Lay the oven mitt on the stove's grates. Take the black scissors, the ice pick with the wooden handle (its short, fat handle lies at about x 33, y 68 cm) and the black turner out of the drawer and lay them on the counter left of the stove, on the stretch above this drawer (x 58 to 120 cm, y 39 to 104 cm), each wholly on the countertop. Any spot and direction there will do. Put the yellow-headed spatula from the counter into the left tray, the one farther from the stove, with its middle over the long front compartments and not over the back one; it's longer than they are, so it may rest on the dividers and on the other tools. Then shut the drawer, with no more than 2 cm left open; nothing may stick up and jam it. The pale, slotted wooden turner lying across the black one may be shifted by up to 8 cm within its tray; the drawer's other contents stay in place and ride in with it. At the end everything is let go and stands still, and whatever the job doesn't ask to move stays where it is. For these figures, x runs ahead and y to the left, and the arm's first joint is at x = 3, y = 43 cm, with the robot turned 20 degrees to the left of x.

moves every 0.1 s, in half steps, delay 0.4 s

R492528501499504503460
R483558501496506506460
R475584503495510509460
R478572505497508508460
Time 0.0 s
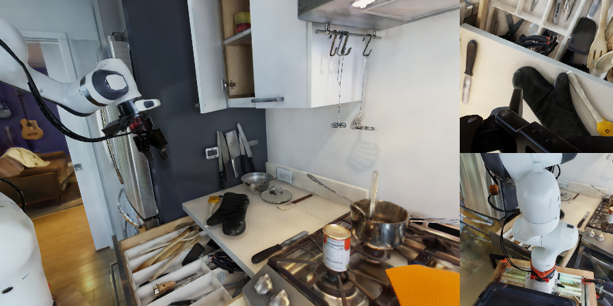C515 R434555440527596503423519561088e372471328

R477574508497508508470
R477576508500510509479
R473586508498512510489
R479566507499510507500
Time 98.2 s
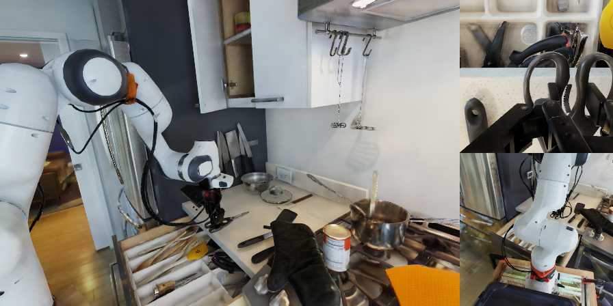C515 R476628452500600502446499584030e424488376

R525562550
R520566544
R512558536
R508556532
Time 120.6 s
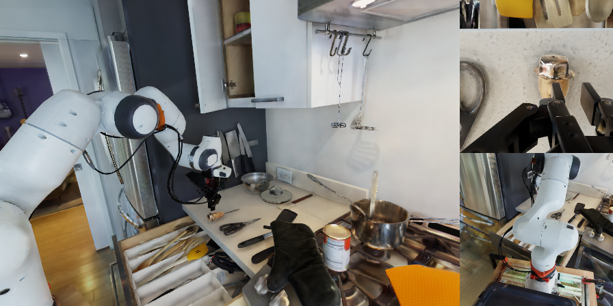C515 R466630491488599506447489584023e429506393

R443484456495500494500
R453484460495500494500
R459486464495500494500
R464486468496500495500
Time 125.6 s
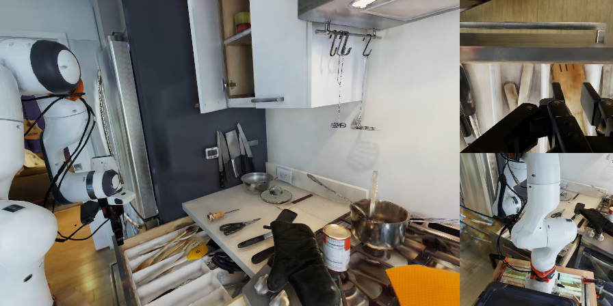C515 R378635444498600499446500584023e392478375

R471522493
R473522494
R477520497
R480518500
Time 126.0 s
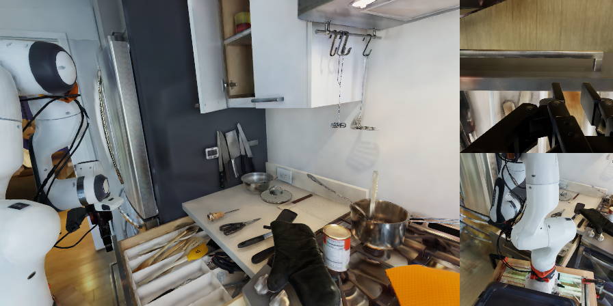C515 R370637439499600500446500584023e389479376

R481518502
R481518502
R481518502
R486514502
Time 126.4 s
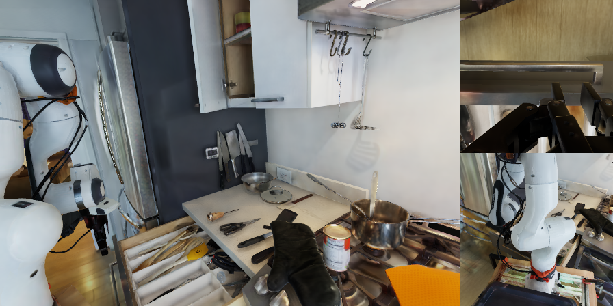C515 R367639437499600500446500584023e388479377

R491512504
R494510507
R497508508
R497508508
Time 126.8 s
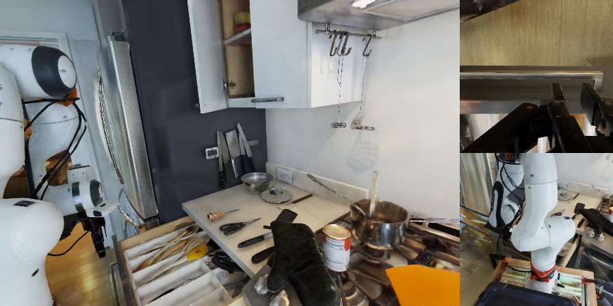C515 R365640436499600500446500584023e387480378

R495508509
R495508509
R497506508
R497504508
R497502508
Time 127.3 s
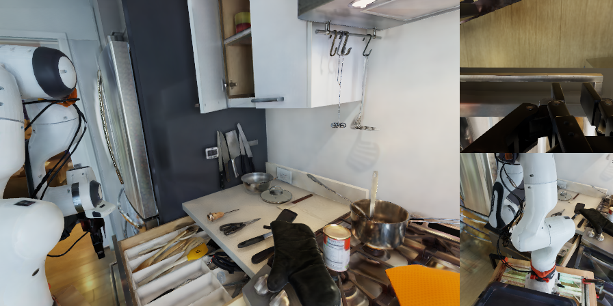C515 R364641436499600500446499584023e387480379

R499500507
R500500504
hold
hold
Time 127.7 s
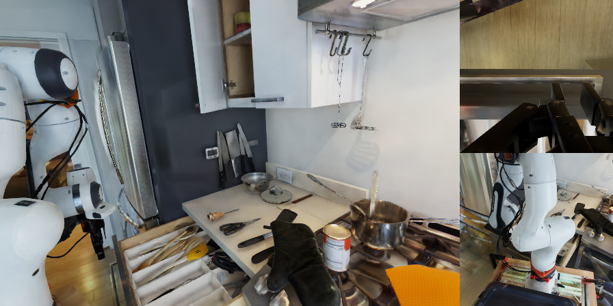C515 R364642436499600500446499584023e387481380

hold
hold
R495528494
R486556489
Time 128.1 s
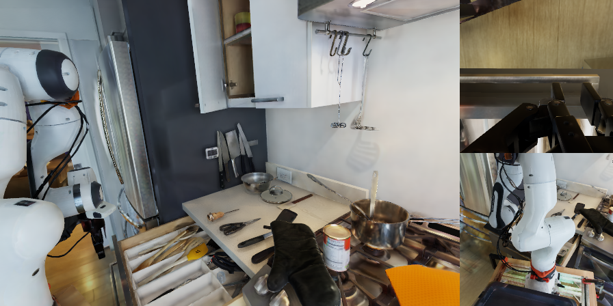C515 R364642437498600500446499584023e387481381

R478582486
R477576488
R485584496500500500500
R493590503501500497500
R497598508
R495582509504500498500
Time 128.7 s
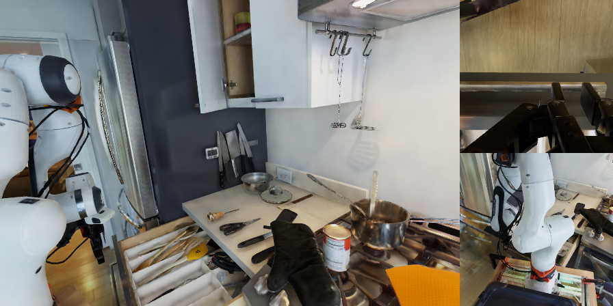C515 R363648435499600500446499584023e384485385

R498572510504500498500
R503562512505500496500
R509540516
R513524518
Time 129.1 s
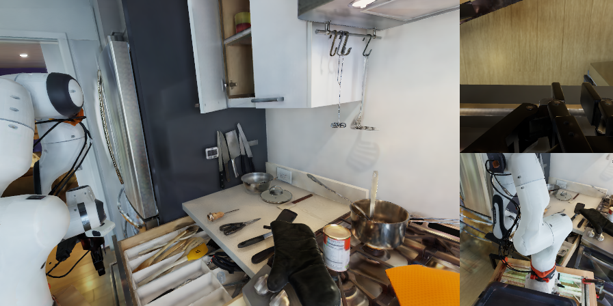C515 R362660434501600500446500584023e378493394

R513510518
R515502519
R516498517
R517498514
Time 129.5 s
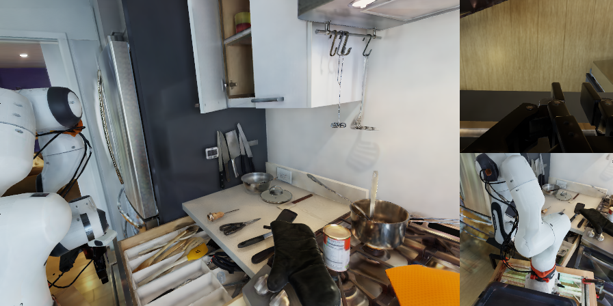C515 R363669434503600501445501584023e372501400

R524500515
R531500519
R545500528502500499500
R559500537
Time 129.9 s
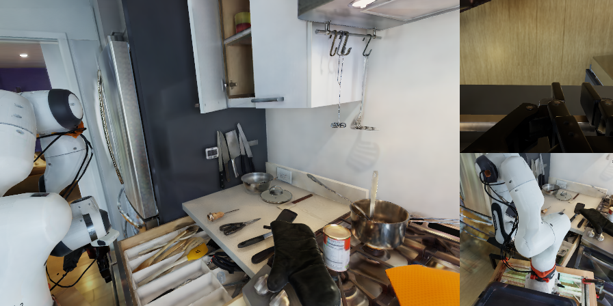C515 R365669437504600502446500584023e371502401

R578500550505500496500
R595500560506498493500
R608500570507498490500
R617500574508498490500
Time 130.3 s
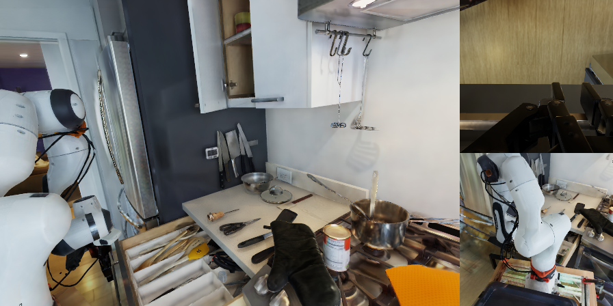C515 R366669438504600502446500584023e373502401

R620498575508500488500
R595498560507500490500
R592498557507498490500
R587498557505498491500
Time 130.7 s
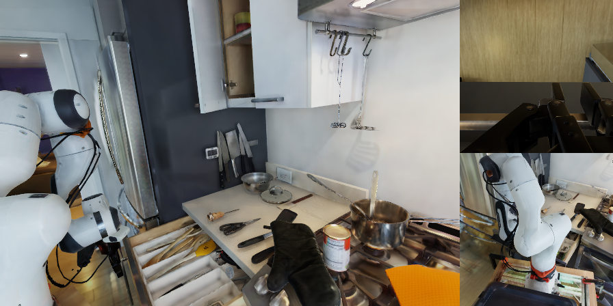C515 R375670444506600505446499584023e375503402

R587500557505496491500
R569500546504496494500
R577500549504496494500
R584500554505498491500
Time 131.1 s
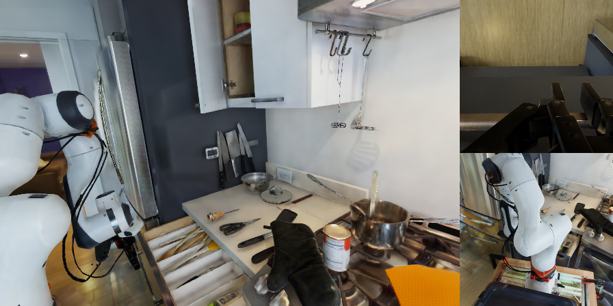C515 R388669452512599508447499585023e378505404

R593500561507498490500
R580500551505498491500
R587500557505498491500
R591500560505498491500
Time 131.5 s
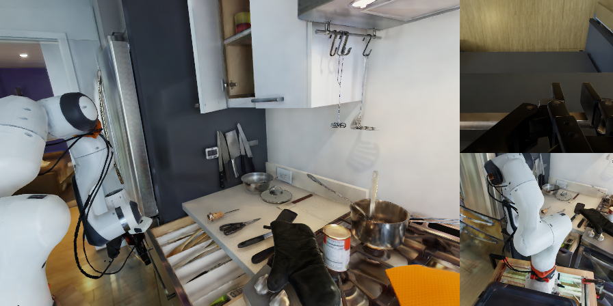C515 R397669458515598511446499584023e380507406

R598500566507498490500
R581500553505498491500
R587498557505498491500
R591498560507496490500
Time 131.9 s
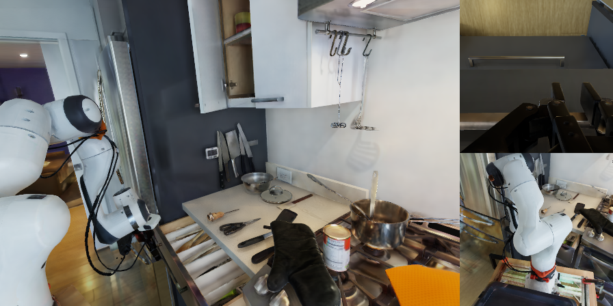C515 R407669464519597513447499585023e381510408

R597498564506496489500
R581498553505498491500
R585498558504498494500
R591498560
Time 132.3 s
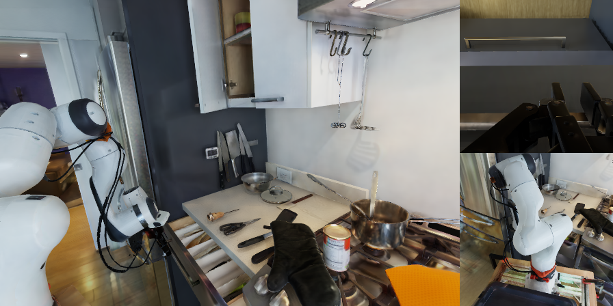C515 R417670471523596516447499585023e384513409

R593498561501498497500
R581498553
R576498551
R567498546
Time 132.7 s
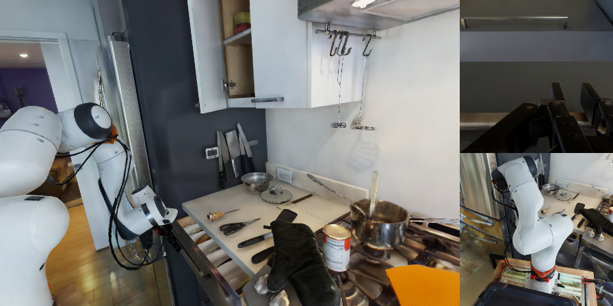C515 R427670477527595518446499584023e387516411

R558498540
R549500535
R542500529
R533500525
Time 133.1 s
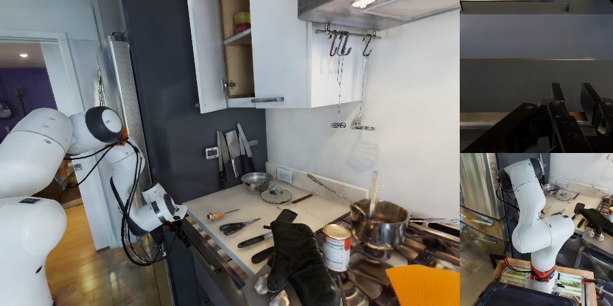C515 R437669483528594519446499584023e394519412

R530500522
R527500521
R527500521
R529500520
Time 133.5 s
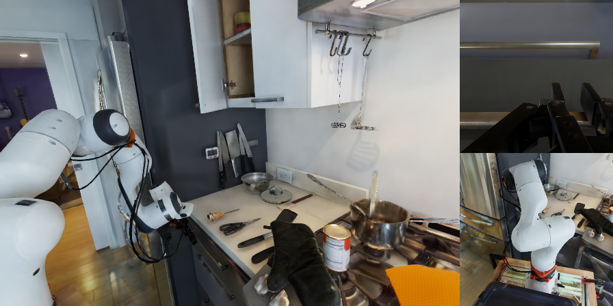C515 R443669487528594519446499584023e399521413

R526498519
R523498516
R519498513
R517498512
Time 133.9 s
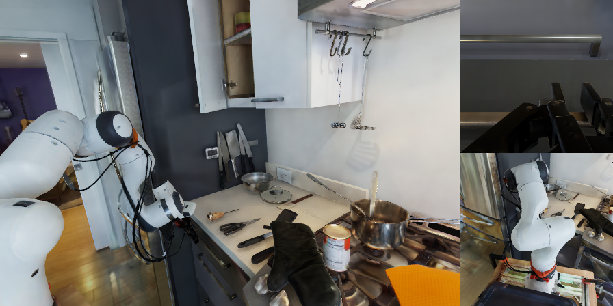C515 R445670489528594519446500584023e401522413

R513498509
R513498509
R510498508
R507498506
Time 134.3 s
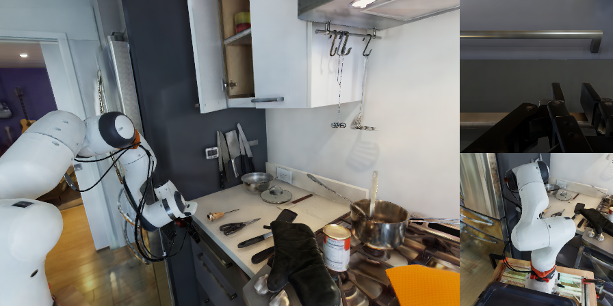C515 R446670490528594519446500584023e402522413

R503498503
hold
R497498497
R495498498
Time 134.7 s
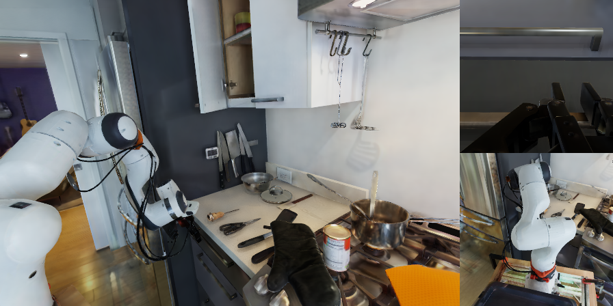C515 R448670491527594519446499584023e405523412

R495498498
R495498498
R495498498
R495498498
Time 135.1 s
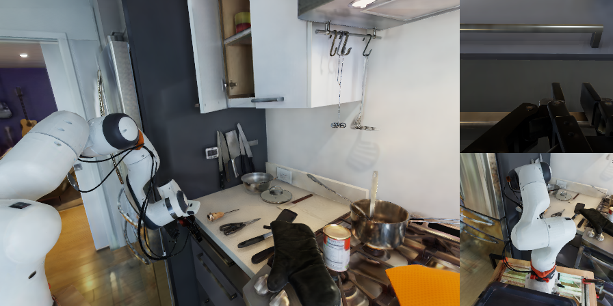C515 R448670491527594519446499584023e405523412

R495498498
R496498495
R496500495
R498500495
R498500495
R499500494
R499500494
R477486478498500501540
R455472463495500504540
R434458451494500507540
R428422443492502512540
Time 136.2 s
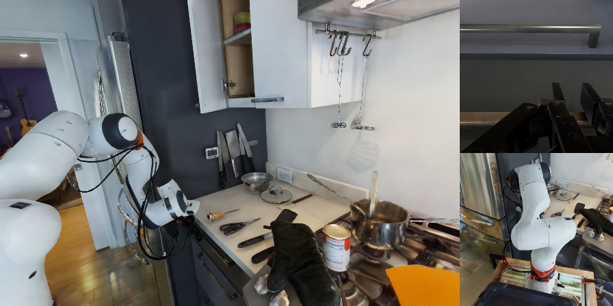C515 R448669492527594519445499584023e404523412

R427390436491504515540
R442360440490504518534
R457342445490500518524
R472332449490500518515
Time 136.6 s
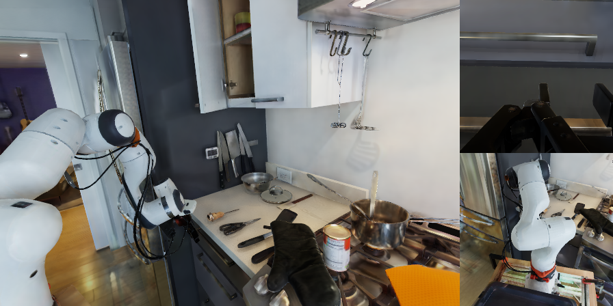C515 R443667489526595518444500583050e403518411

R482332451490498518506
R486380460495498513500
R490430467497498508500
R491474475
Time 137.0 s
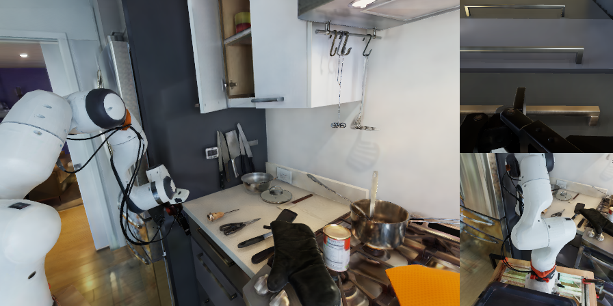C515 R435650484520597513446500584085e403503402

R492500482
R493506490
R498504496
hold
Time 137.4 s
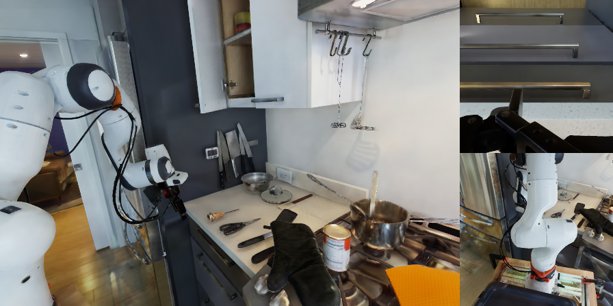C515 R434631480516598510446500584088e405490390

R502498504
R502498504
R500498504
R500498504
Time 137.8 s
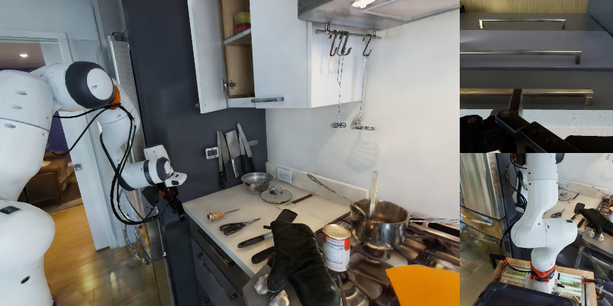C515 R433632478514599509446500584088e405489389

R500498504
R500498504
R500498504
hold
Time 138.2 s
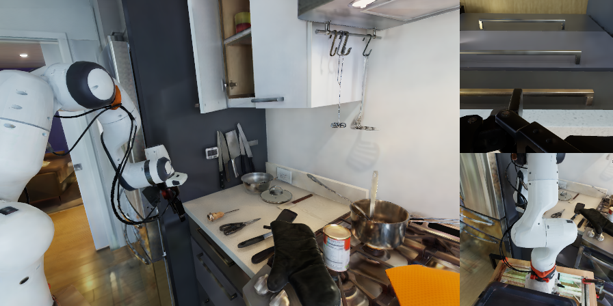C515 R433632478514599509446500584088e406489388

hold
hold
hold
hold
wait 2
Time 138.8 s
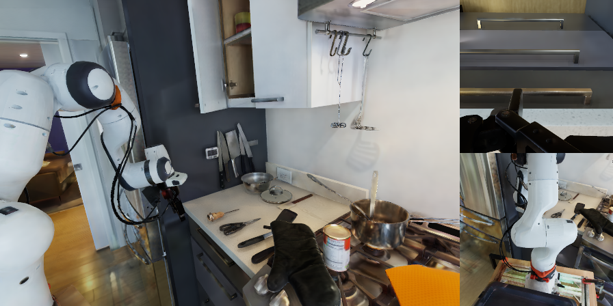C515 R433632478514599510446499584088e406489388

hold
hold
hold
hold
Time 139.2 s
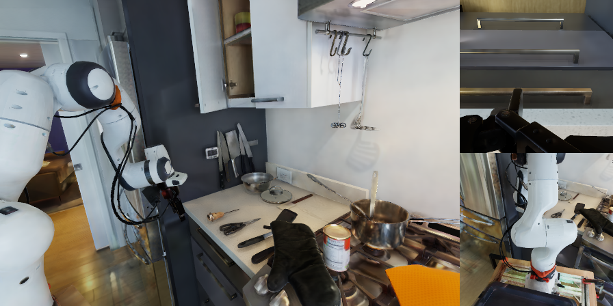C515 R433632478514599510446499584088e406489388

hold
hold
hold
hold
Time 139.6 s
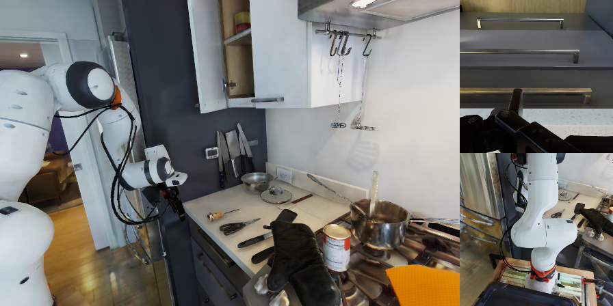C515 R433632478514599510446499584088e406489388

done
